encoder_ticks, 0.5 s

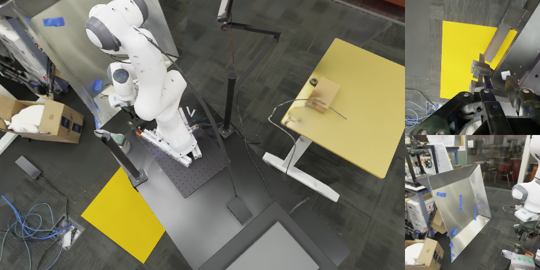R joints 12 8 0 -161 -149 189 44, 196 100 71, 4 6 -100, -90 -44 -6, 23. Camera -615 259 1280, 37 -28 -89, -63 -78 -1
2181,2141,2051,212,349,4201,2550,23

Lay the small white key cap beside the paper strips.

2161,2151,2065,213,329,4244,2559,24
